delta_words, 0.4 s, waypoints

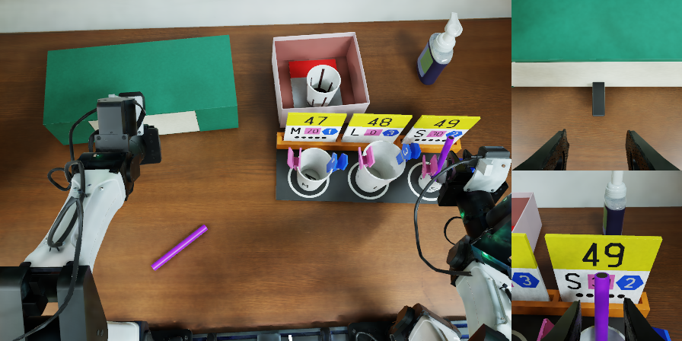R 393 743 310, 2 30 95, 100 -3 -1, 25. L -225 784 368, -7 80 59, 99 0 13, 36. Camera 897, 1 93 36, 100 -1 0

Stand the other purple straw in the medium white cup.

R right 2 up 7 away 3 tipaway 1 open 1 L tipaway 0 open 1
